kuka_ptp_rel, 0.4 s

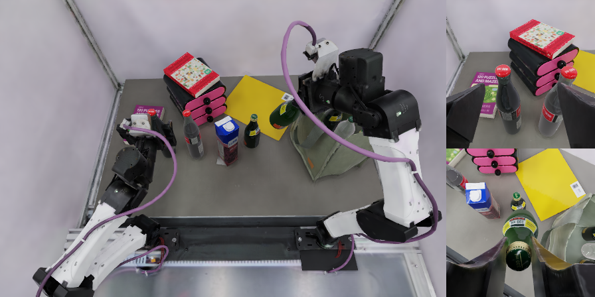R joints 25 80 123 -74 -4 -3, 276 -166 430, 73 44 -52, 51 -86 -2, 27. L joints -30 36 39 1 -30 3, 280 244 326, 100 0 6, 0 -100 0, 85. Camera -172 13 959, 49 3 -87, 0 -100 -4

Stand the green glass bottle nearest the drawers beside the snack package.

R: PTP_REL {A1 5.74, A2 -2.22, A3 -10.70, A4 2.89, A5 4.28, A6 1.55}
R: GRIP(0.0)
L: GRIP(86.0)
